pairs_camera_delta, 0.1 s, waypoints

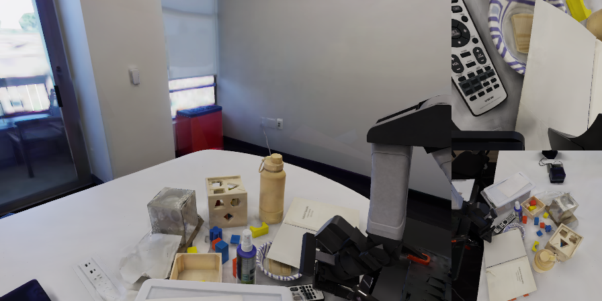R 299 335 698, -13 54 83, 26 -79 56, 69. Camera 619, -2 -93 -37

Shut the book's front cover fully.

position x=-2 y=-4 z=+18 rotation rx=+0.7 ry=-0.9 rz=-0.1 grip=+2
